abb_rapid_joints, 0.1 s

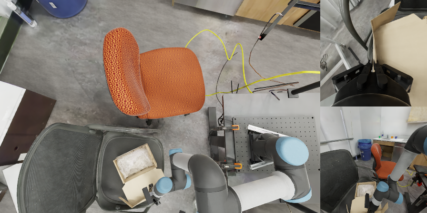R joints -174 -22 100 -189 -65 -10, 623 301 572, 28 45 -85, 40 -86 -32, 5. Camera 557 -74 1868, 0 -15 -99, -100 2 0
MoveAbsJ [-174.3,-22.1,99.7,-188.8,-65.2,-10.0], vmax, fine, tool0;
g_MoveTo 5.5;

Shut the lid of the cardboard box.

MoveAbsJ [-176.2,-22.9,99.8,-186.9,-60.6,-10.4], vmax, fine, tool0;
g_MoveTo 19.6;
